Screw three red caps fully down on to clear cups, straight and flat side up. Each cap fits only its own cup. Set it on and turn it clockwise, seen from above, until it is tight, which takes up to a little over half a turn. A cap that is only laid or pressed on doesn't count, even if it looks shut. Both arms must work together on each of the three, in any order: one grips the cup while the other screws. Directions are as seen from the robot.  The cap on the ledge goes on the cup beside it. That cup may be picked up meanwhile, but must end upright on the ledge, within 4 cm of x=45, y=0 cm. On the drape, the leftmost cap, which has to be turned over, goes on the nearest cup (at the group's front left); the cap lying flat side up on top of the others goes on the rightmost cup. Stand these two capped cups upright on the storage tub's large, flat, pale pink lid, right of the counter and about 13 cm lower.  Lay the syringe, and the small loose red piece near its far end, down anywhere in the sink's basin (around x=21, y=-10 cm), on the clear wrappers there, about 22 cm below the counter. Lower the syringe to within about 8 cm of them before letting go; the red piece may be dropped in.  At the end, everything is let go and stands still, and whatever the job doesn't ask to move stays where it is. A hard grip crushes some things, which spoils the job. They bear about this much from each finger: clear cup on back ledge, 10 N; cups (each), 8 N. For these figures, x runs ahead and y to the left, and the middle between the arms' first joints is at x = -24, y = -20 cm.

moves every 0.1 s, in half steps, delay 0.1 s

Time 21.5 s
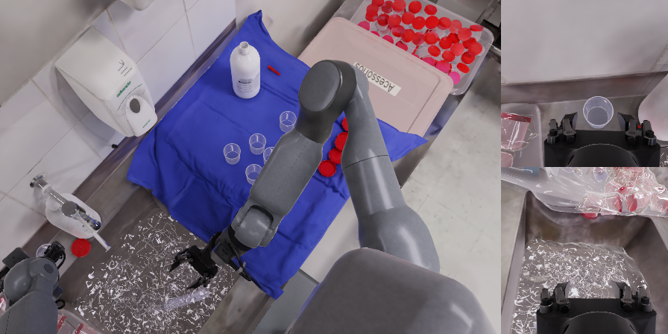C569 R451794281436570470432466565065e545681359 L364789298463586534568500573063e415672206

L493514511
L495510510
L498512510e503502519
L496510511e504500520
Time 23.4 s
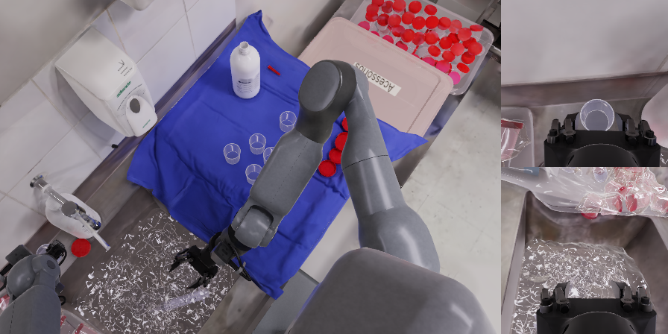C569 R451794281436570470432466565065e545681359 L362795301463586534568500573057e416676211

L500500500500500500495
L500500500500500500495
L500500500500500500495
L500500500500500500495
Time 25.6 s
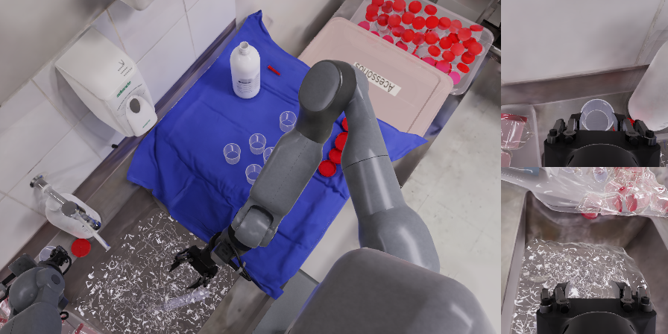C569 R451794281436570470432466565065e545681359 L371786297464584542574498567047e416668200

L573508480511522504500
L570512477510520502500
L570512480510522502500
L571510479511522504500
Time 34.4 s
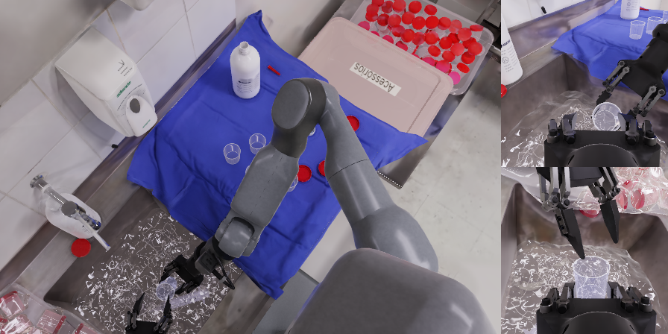C569 R441804277435570469432466565045e532690356 L438790273508556582600499490065e418673164

L451490523490496503500
L438502526484492500500
L420494539484490503500
L448494526491494502500
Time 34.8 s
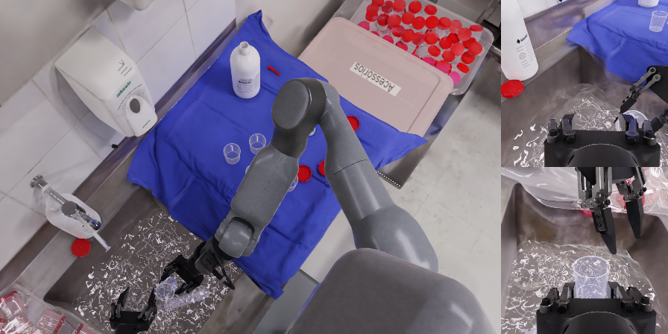C569 R441804277435570469432466565045e532690356 L428789277505565576600498495065e418668169

L450498527491494502500
L439512531484492500500
L426506542484492503500
L447504527490494503500
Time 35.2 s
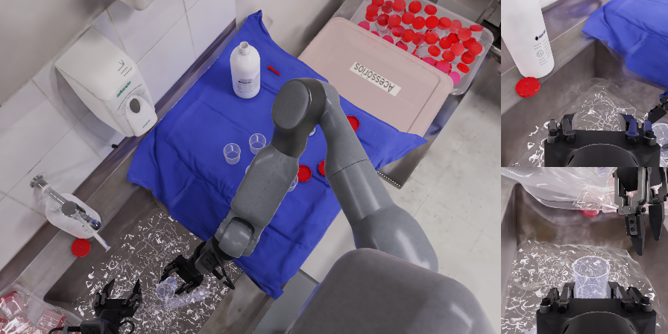C569 R441804277435570469432466565045e532690356 L417790283502572569600498500065e417665178

L448506526490494503500
L441512529484490500500
L427506541484490500500
L447502530491494502500
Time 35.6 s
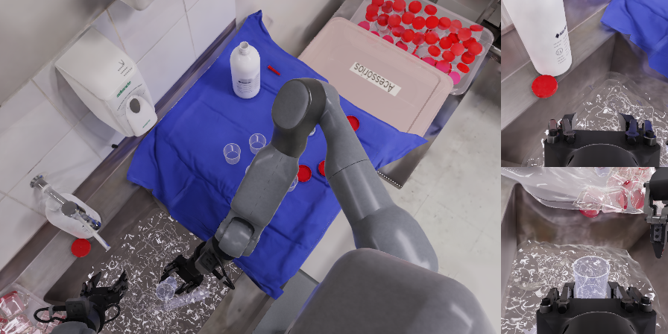C569 R441804277435570469432466565045e532690356 L408793288499579561600497505065e416664187

L444504527490492503500
L438512529484490500500
L430506541486492502500
L445502528490494503500
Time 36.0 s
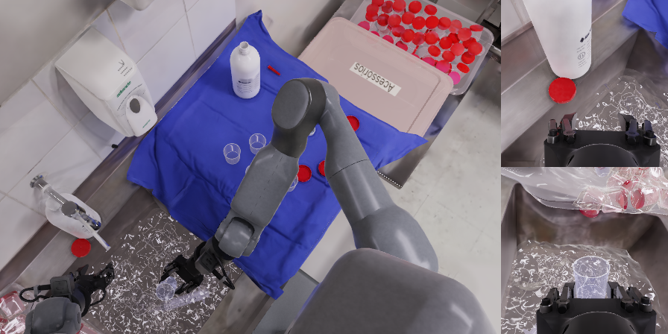C569 R441804277435570469432466565045e532690356 L398795294497585553599498510065e416665198

L454502523491494502500
L460504521492494499500
L459502522494494502500
L463502518494494502500
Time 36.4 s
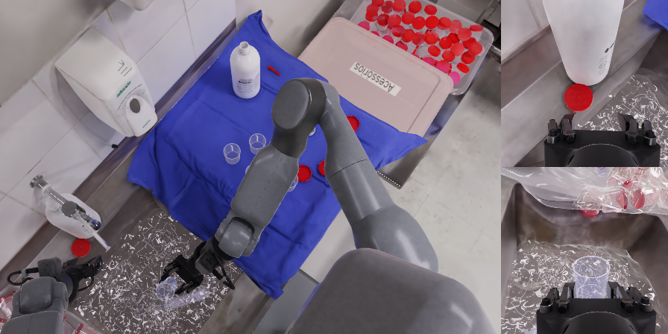C569 R441804277435570469432466565045e532690356 L390796298495589546599499514065e417667206

L473502515496496501500
L478498514496498501500
L479500510
L478500511497496503500
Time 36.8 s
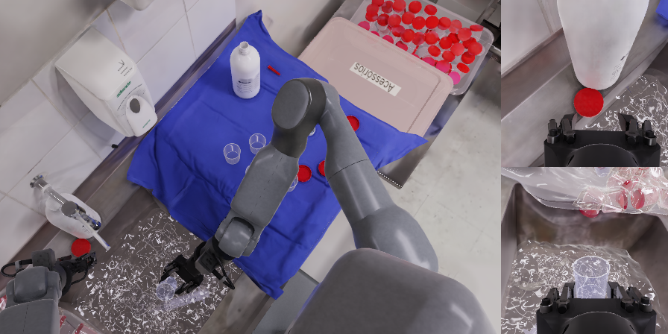C569 R441804277435570469432466565045e532690356 L386797300494590543599499515065e417669211

L480500507
L482498513498498501500
L485498507e508496525
L491498505e508492519
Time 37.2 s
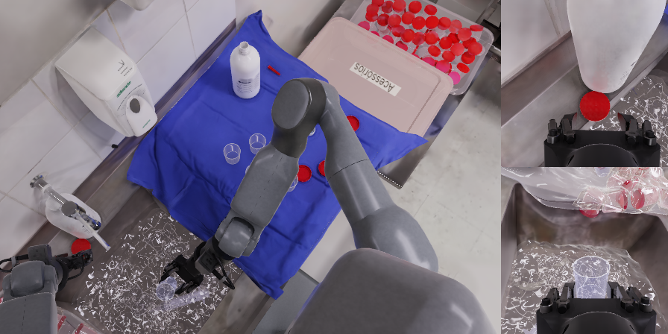C569 R441804277435570469432466565045e532690356 L383797302494591541599499517065e418670214

L490498498
L490496501
L491496502
L491496502
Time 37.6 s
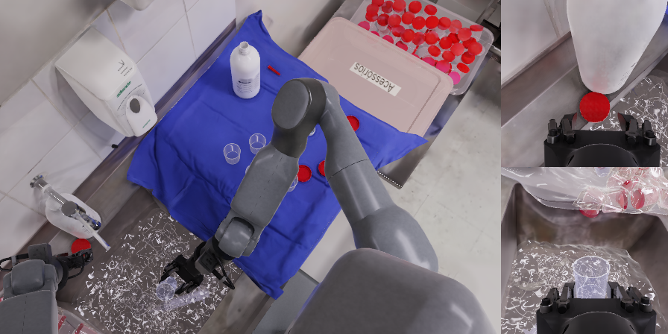C569 R441804277435570469432466565045e532690356 L383798302494591541599500517065e418669216

L496496501
L496498501
hold
hold
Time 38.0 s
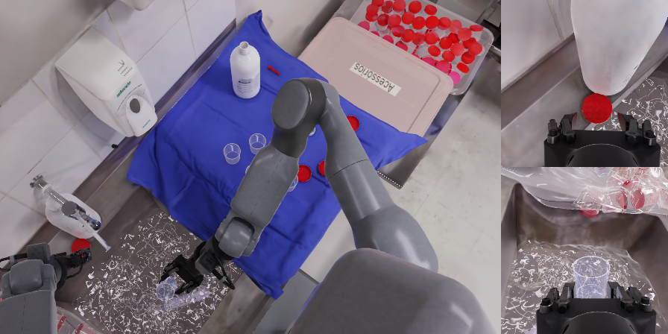C569 R441804277435570469432466565045e532690356 L382797302493591541599500517065e419669216

hold
hold
L500526513
L498544523
L503540519
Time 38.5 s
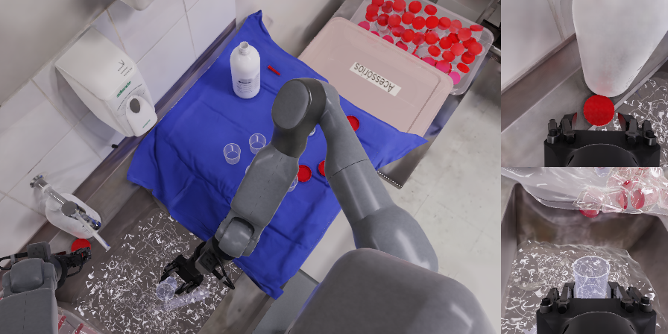C569 R441804277435570469432466565045e532690356 L382800303493591541599500517065e419671217

L498516513
L497504508
L500502506500500500460
L503500503499500498460
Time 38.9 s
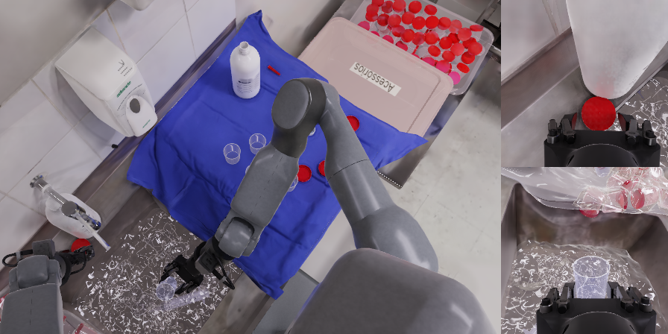C569 R441804277435570469432466565045e532690356 L381804305492591540598501517060e419675220

L503500503499500498460
L503500503500500500460
L504500502502500499460
L504500502502500499460
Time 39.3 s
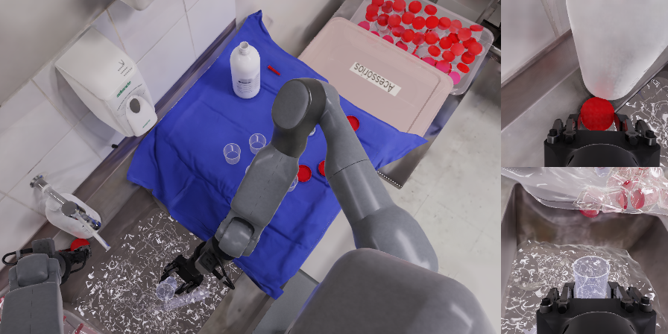C569 R441804277435570469432466565045e532690356 L381804306492591540598501517051e419675221

L509466495
L515430490
L506444498
L501480502
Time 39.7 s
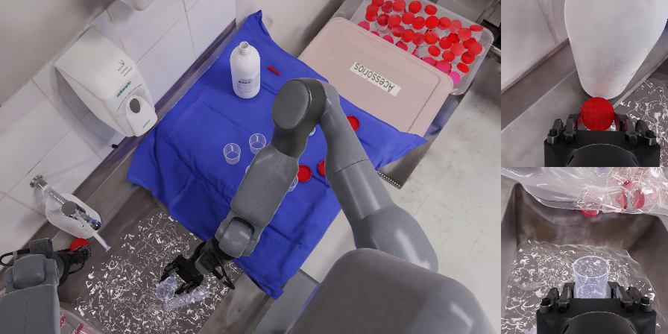C569 R441804277435570469432466565045e532690356 L383796305493591541598500517051e419670218

L503504495
L502502496
hold
hold
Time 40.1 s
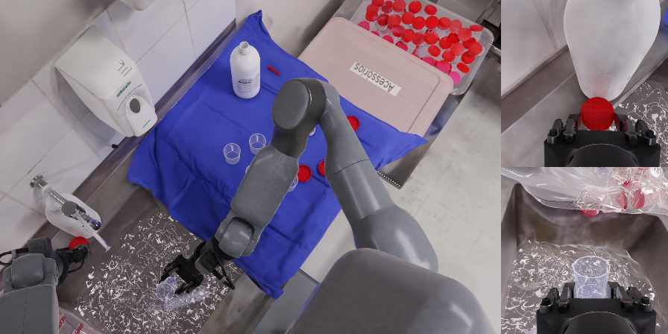C569 R441804277435570469432466565045e532690356 L384795305493591541599500517051e419668216

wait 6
L524492485506494498490
L548484470512488495490
L567480464513488494490
L553488481509494495490
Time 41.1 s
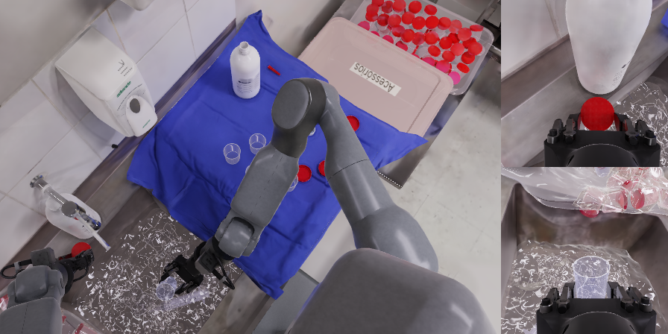C569 R441804277435570469432466565045e532690356 L388794300491589545597498524051e418665209

L553488481509496495490
L556482473515490495490
L568480466516488494490
L551490477509494495490
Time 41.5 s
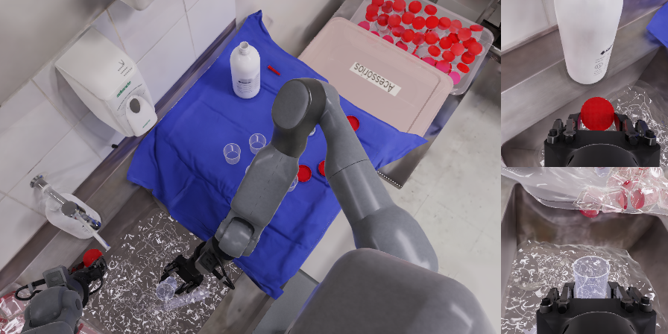C569 R441804277435570469432466565045e532690356 L397790295489585552595493530051e417662198

L551492477509494495490
L553488473513488497490
L571492463512488492490
L553496479508494494490
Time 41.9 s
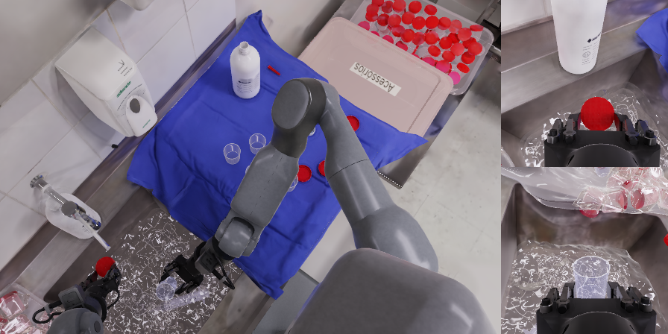C569 R441804277435570469432466565045e532690356 L407788289487581558592488537051e417661187

L548498480509494495490
L553496473513490497490
L573502462513488494490
L551502477509494495490
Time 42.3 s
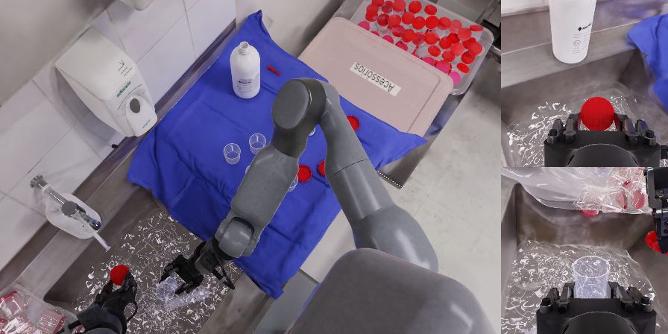C569 R441804277435570469432466565045e532690356 L417787283485576563589482542051e417663179

L553504479509494495490
L556502473513488497490
L572508465512488492490
L553506476508494494490
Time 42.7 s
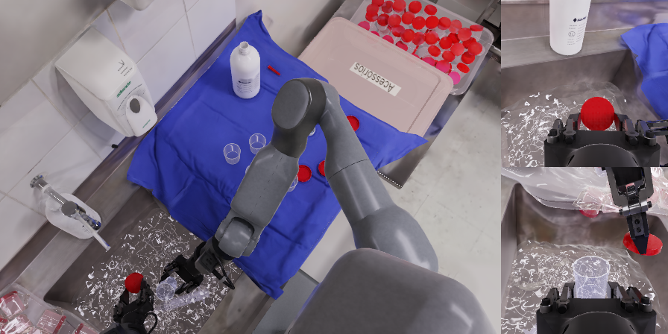C569 R441804277435570469432466565045e532690356 L427787278482571568585477547051e417667172

L541504481506496495490
L535502483507494496490
L537506482507494496490
L530504485506496498490
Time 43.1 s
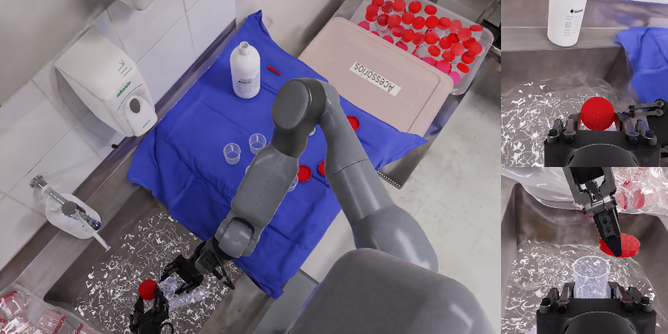C569 R441804277435570469432466565045e532690356 L435788274480567571582472549051e417671169

L524504488503496497490
L519502492
L518500493503498497490
L515500493
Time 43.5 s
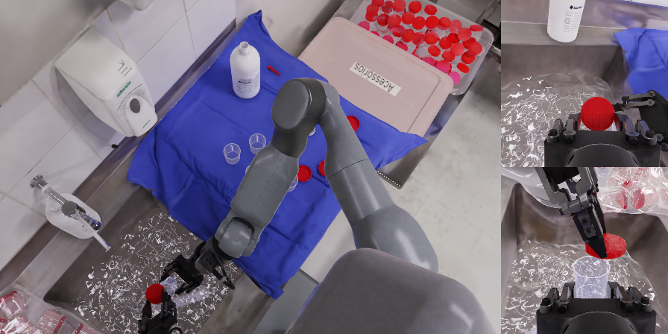C569 R441804277435570469432466565045e532690356 L439788272479566573581469551051e417674168

L516502491503496497490
L516502494
L512504495
L504500499e503514485
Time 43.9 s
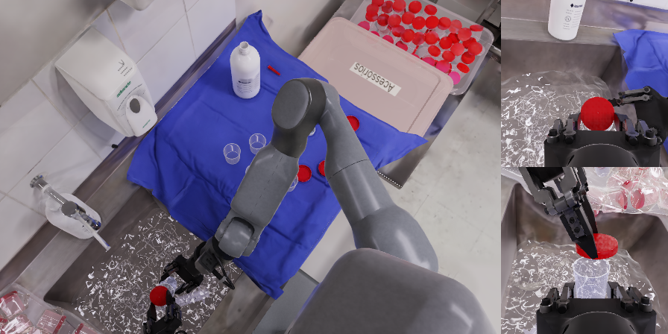C569 R441804277435570469432466565045e532690356 L442788271479565573579468552051e417675167

Le503514485
hold
hold
hold
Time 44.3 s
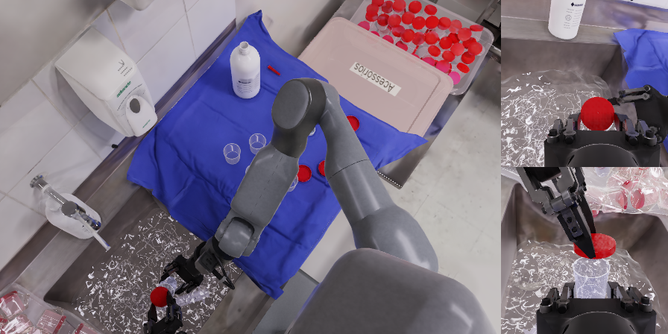C569 R441804277435570469432466565045e532690356 L442788270478565573579467552051e417677166

hold
L505518509
L506532513
L501530510
L497520508e495528504
L495516510e497530497
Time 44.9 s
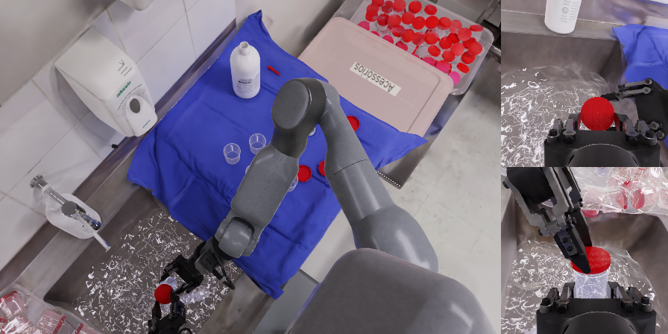C569 R441804277435570469432466565045e532690356 L444793273479565573579467551051e415681170

L495514507
L495510504
L497508503
L497506503e501518492
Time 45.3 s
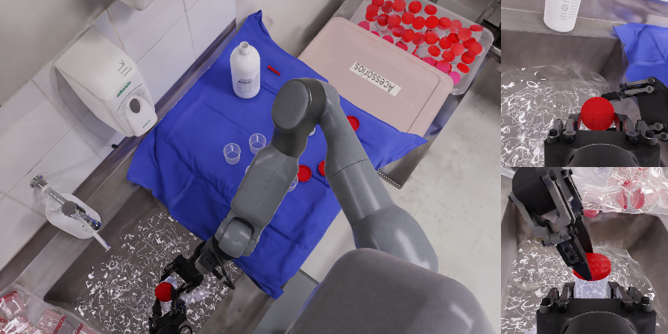C569 R441804277435570469432466565045e532690356 L444795274479565573579467552051e415684170

L498506501501514510490e502508487
R500498494 L497504500501528517490
R500496494 L496504498500532518490
R500496494 L495504497500532518490
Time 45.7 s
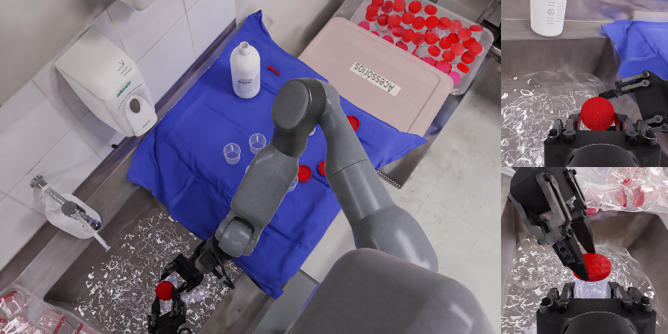C569 R441804277436570469432466565045e532690356 L444795275484562577588473540051e415684169

R499498496 L496504498501532520490
R499498496 L496504498501532520490
R500498497 L496504498500534518490
R500498497 L494504500498534520490
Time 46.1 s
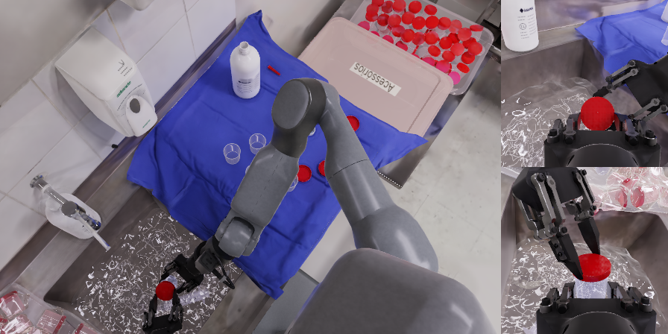C569 R441804277436570469432466565045e532690356 L444795275494560580598486517051e415680170

L494504500500534521490
L496504498501534520490
L493504498501532520490
L493504498501532520490
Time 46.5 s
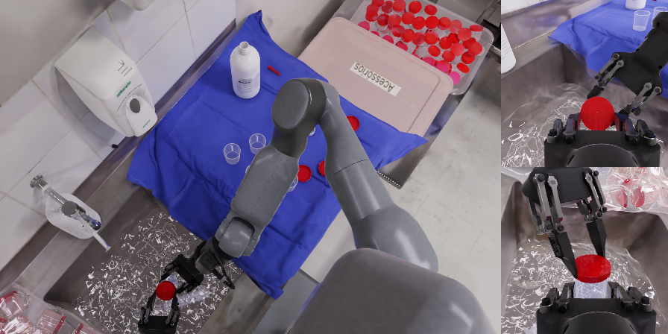C569 R441804277436570469432466565045e532690356 L444796275506559581600501492051e415675173

L493504498500532518490
L493504501500532518490
L493502501501534520490
L494502500501534520490
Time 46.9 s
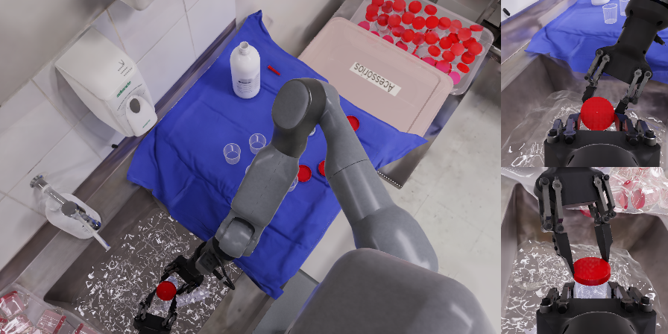C569 R441804277436570469432466565046e532690356 L444796275518560578594514467051e415671178

L494502500501532520490
L494502500501532520490
L494502500501532520490
L494502500501532520490
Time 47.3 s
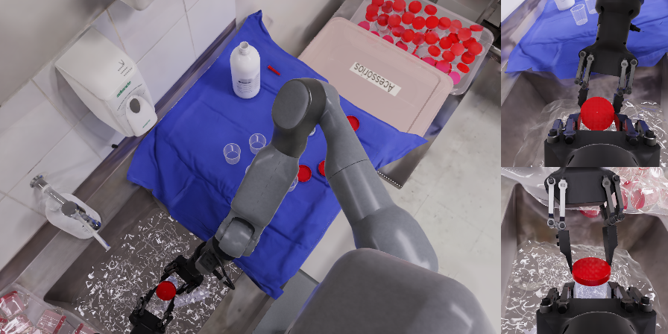C569 R441804277435570469432466565046e532690356 L444796275528562573580527446051e415668183

L494502500501534520490
L494502500501534520490
L493502501501532520490
L494502500500532518490
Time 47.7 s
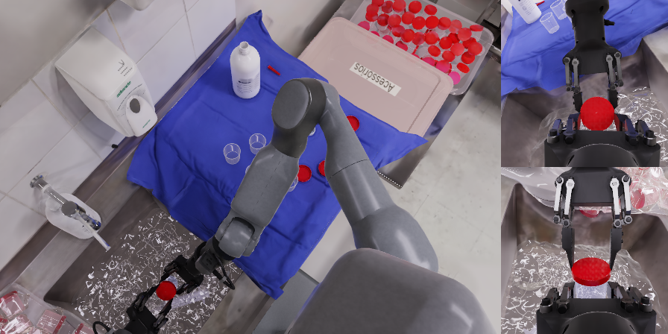C569 R441804277435570469432466565046e532690356 L444796275537566566559539429051e416665189

L494502500500532518490
L494502502501534520490
L494504502501534520490
L493504501500532521490e503492513
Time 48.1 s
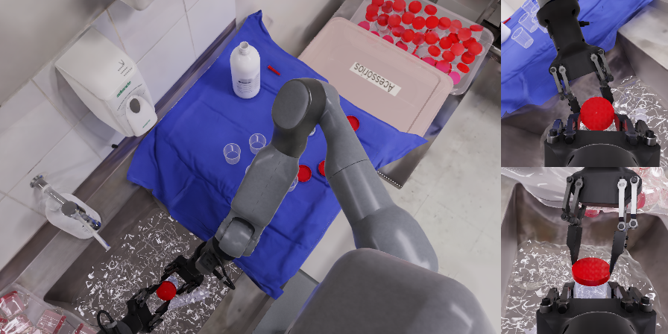C569 R441804277436570469432466565046e532690356 L444796275543571557534546418051e417662194

L494502500500532521490e503492510
L494500500501532520490
L494502500501532520490
L494502500501532520490
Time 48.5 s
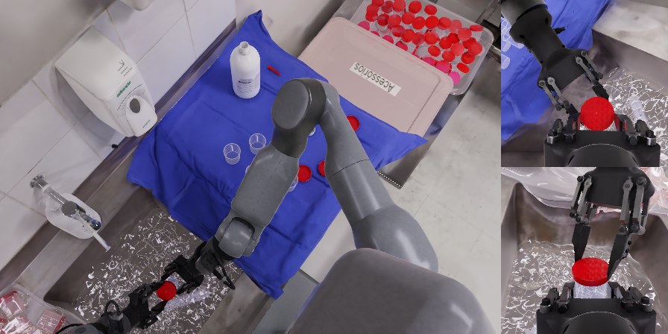C569 R441804277436570469432466565046e532690356 L444796275545577546505549413051e418660198

L494502500501534520490
L494502500501534520490
L496502501501532520490
L496502501501532520490
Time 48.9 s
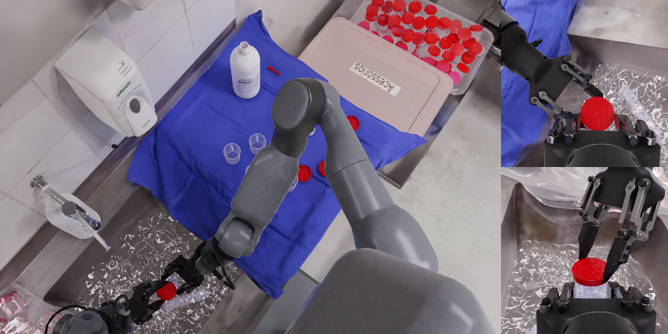C569 R441804277436570469432466565046e532690356 L444796275544582536477549416051e420657203

L494502500501532520490
L494500500501532520490
L496500501501532520490
L497502500501534520490
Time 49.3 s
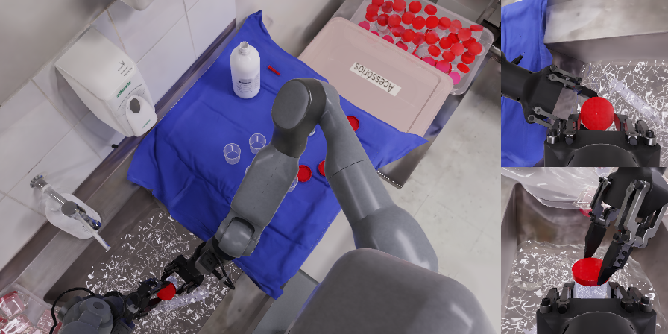C569 R441804277435570469432466565046e532690356 L444797275539588527450545426051e422654208

L497500500501534520490
L498500501501532520490
L501498502500532518490
L503498500501534517490
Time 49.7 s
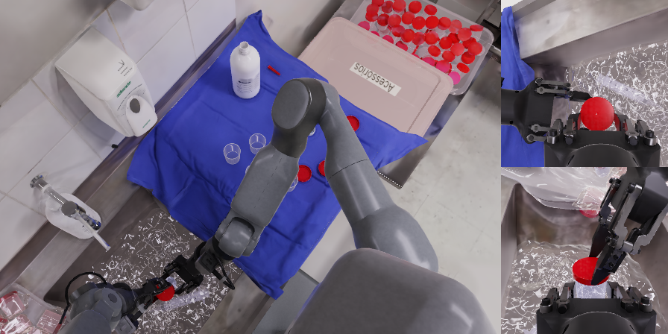C569 R441804277435570469432466565046e532690356 L443797275532593519428536441051e425651213

L501498502503534519490
L501498502503532519490e504496505
L504498502501534520490e500500500
L504498505501532517490
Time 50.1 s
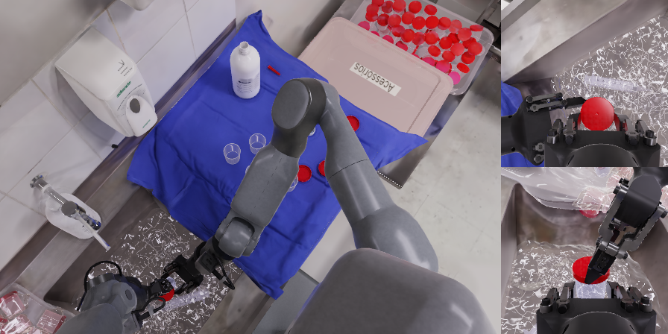C569 R441804277435570469432466565045e532690356 L443797274522597513411525463051e427648217

L507498505501532517490
L504498502503534519490
L504498502503534519490e496502495
L504498502501532517490e491510489
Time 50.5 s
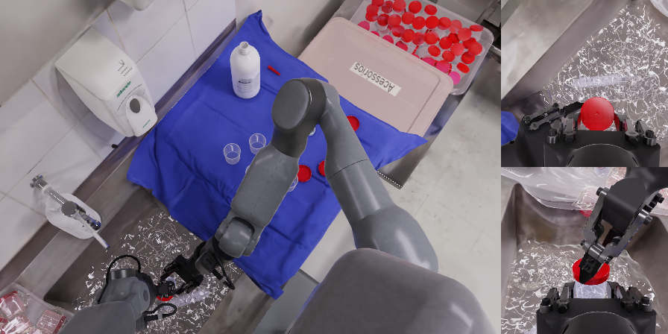C569 R441804277435570469432466565046e532690356 L443797274510599509402512487051e429647219

L505498503502518509490
L505498503
L503498503
L503498503
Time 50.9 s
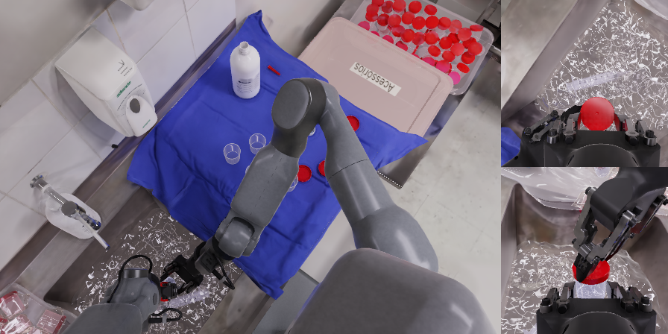C569 R441804277435569469432466565045e532690356 L443797274505599509400505498051e428648218

L503498503
L503498503
L503498503
L503498503
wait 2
R500500500500500500523
R500500500500500500523
R500500500500500500515 L497502497
L496502495
